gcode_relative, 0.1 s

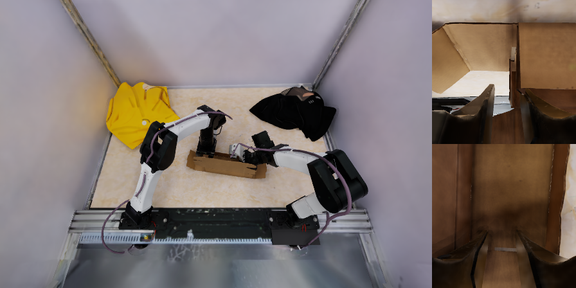R 227 -107 21, 7 70 -71, 99 -11 -2, 33. L 249 56 40, -29 7 -96, -15 -99 -3, 28. Camera -111 -19 855, 49 3 -87, 0 -100 -3

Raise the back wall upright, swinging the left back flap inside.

T1 G91 G1 X0.6 Y0.0 Z0.0 A0.0 B0.0 C0.0 S31.6
T2 G91 G1 X0.2 Y0.3 Z7.1 A0.0 B-0.5 C-0.1 S27.7
